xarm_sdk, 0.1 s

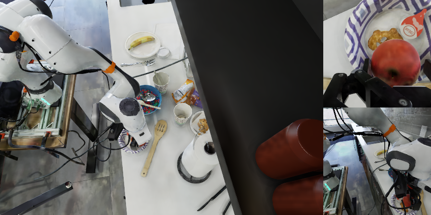R 519 -327 43, 0 1 -100, 28 96 1, 84. Camera 600 -656 1010, 4 45 -89, 100 -6 1
arm.set_servo_cartesian([519.0, -327.0, 43.2, 179.7, 0.0, 163.8])
arm.set_gripper_position(807)

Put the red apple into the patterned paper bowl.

arm.set_servo_cartesian([517.9, -325.7, 55.5, 179.6, 0.1, 163.8])
arm.set_gripper_position(800)
